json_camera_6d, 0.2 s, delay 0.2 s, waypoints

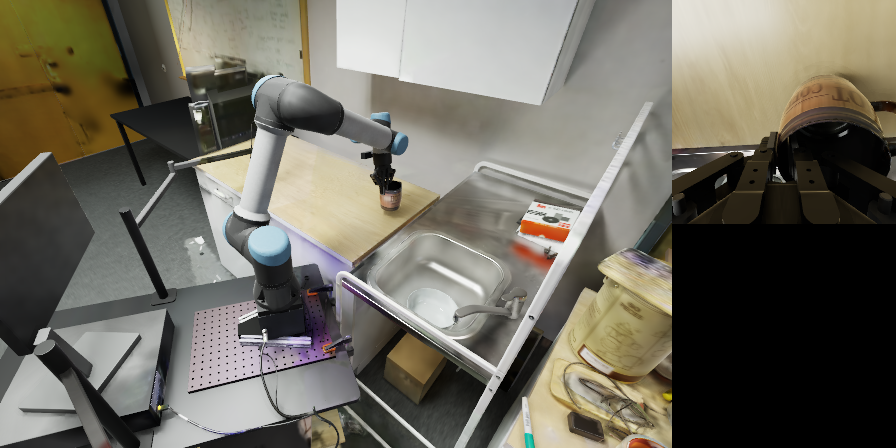R 198 -142 1369, 9 94 34, 78 -28 56, 9. Camera 833, 0 -80 -60
{"arm": {"position": [0.198, -0.142, 1.369], "rotation": [-0.616, -0.216, 0.757, 0.782, -0.281, 0.556], "gripper": 0.009}}

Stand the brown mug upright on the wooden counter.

{"arm": {"position": [0.196, -0.137, 1.374], "rotation": [-0.619, -0.214, 0.756, 0.780, -0.278, 0.560], "gripper": 0.000}}
